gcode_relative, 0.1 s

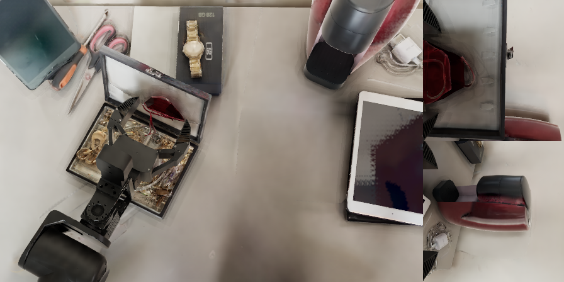R 368 -331 218, 93 27 -27, 28 -96 1, 94. L 489 118 86, 86 -48 -15, -49 -87 -2, 94. Camera 173 55 954, 27 -2 -96, -6 -100 0

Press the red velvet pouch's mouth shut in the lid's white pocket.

T2 G91 G1 X-1.1 Y0.1 Z1.4
